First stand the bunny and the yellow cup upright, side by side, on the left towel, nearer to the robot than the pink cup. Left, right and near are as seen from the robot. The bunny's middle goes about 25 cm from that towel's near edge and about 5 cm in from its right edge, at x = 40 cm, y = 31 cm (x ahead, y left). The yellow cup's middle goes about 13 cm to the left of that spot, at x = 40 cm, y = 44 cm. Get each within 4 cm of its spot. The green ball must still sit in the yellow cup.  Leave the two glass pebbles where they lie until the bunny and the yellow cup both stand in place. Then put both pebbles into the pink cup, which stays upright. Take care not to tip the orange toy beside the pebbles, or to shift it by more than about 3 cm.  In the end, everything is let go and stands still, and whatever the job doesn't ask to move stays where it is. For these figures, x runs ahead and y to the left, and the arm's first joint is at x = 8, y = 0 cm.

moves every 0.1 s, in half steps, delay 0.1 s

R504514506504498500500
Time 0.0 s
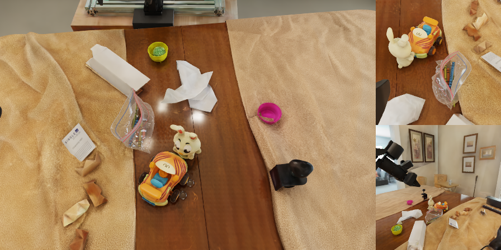C563 R470576352502564423400502499086

R512552526516496500500
R519602554530492502500
R525642582542490505500
R527658604548488507500
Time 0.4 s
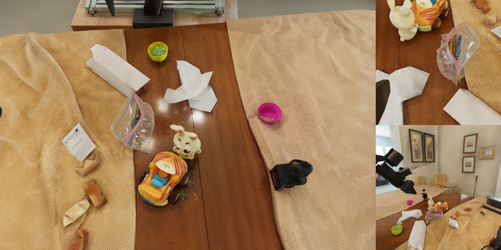C563 R473590360505574433400502496086

R523656618550486507500
R515640618546486507500
R507608600536490506500
R501564564522494504500
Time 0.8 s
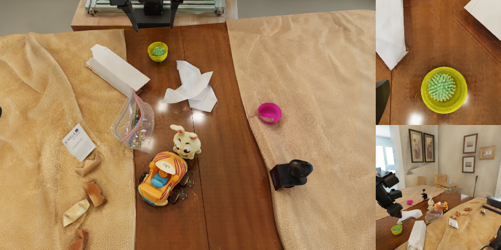C563 R477619383506592461401501487086

R500524526508498502500
R500504504
hold
hold
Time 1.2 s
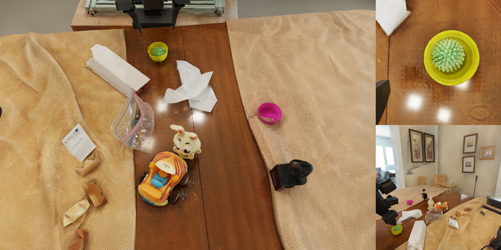C563 R478625389505594468401500485086

hold
R500508492
R498532480
R498560470500502500500
R498576468
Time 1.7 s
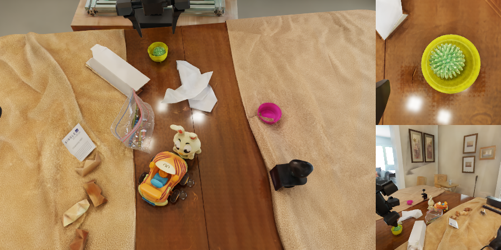C563 R477629387505594467401500486086

R498570474500502500500
R498548486
R498520494
R500504498
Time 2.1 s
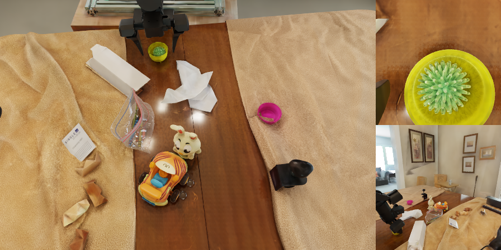C563 R477641383504594467401500487086

hold
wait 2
R500500500500502500464
R500500500498502500464
R500500500500500500479
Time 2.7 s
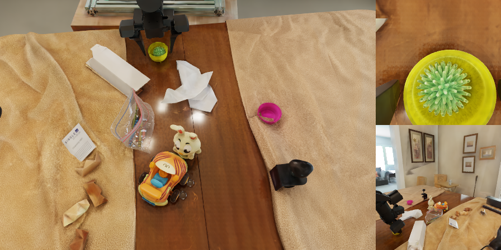C563 R477641383504594467401500487063

hold
hold
hold
R504456500500500500506
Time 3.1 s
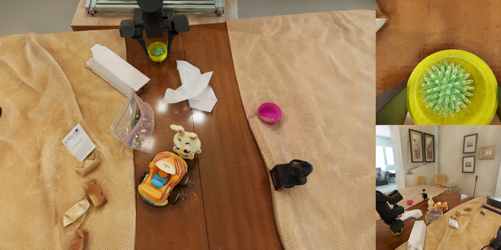C563 R477641383504594467401500487055

R508410498
R528390494
R542396495
R530438494
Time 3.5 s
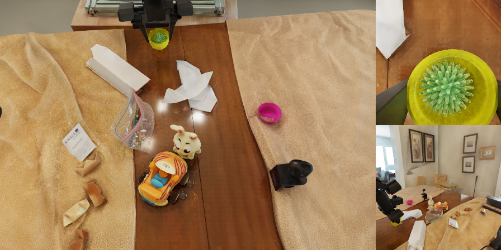C563 R481625382504594467401500487055

R508480498
hold
hold
R506498496
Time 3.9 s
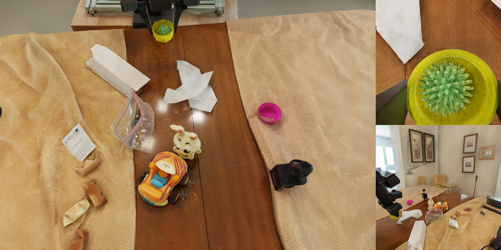C563 R483620381504594467401500488055

R518492484500494498500
R538482466498486498500
R559476451498480500500
R581476439498474500500
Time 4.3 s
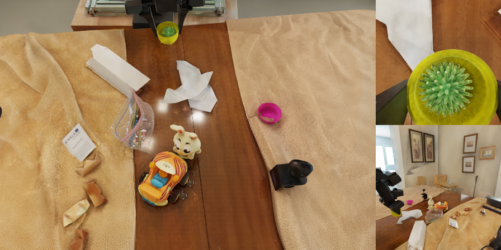C563 R488618377506594468402500482055

R601478433500472500500
R623486431500468500500
R643494434498464500500
R657506444498462500500
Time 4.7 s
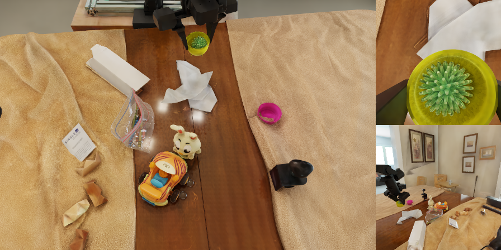C563 R509615363513594469408500462055

R669516456500462498500
R674530474500462498500
R674540492500462500500
R666548506500464500500
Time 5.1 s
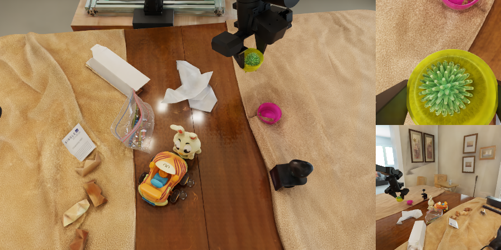C563 R543620356521594474421500439055

R650550518500468498500
R628548528500474498500
R606544529498478500500
R578536527498482500500
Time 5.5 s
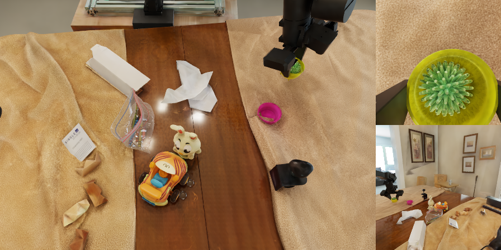C563 R571631360526594479436501424055

R544522517500490500500
R516506504
hold
hold
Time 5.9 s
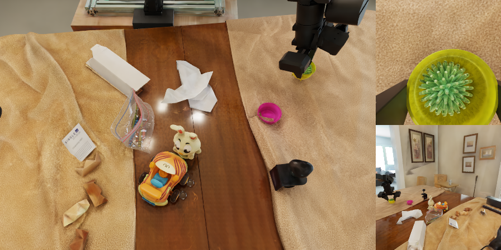C563 R579635363527594480441500420055

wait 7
R500502500
R500506498
R500510500
R502512500
R500512502
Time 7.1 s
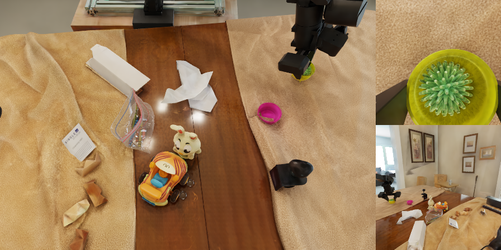C563 R579636362527594480440500420055

R500508500
R500510500
R500510500
R500512502
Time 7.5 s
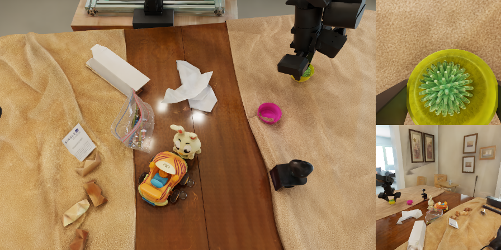C563 R579637362527594480440500420055

R502512500
R502510500
R500510502
R500510502
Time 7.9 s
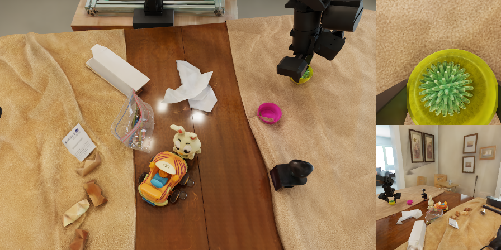C563 R579639362527594480440500420055

R500512502
R500512502
R500514500
R500500500
